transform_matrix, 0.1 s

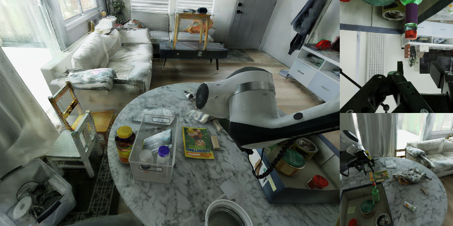R 486 -117 237, -32 -86 -39, 94 -34 -1, 45. Camera 366 465 595, 61 -49 -63, -60 -80 5
matrix: 0.124 0.941 -0.316 0.486 0.370 -0.340 -0.865 -0.117 -0.921 -0.010 -0.391 0.237; gripper: 0.045

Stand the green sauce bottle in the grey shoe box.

done
